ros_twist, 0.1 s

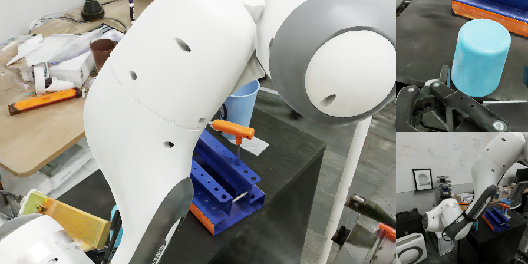R 503 231 52, 15 -86 -49, -98 -19 2, 88. Camera 87 566 735, 46 -60 -65, -80 -60 0

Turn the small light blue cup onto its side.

twist: {linear: {x: 0.006, y: -0.042, z: -0.007}, angular: {x: 0.00, y: 0.00, z: 0.00}}
gripper: {position: 0.088}
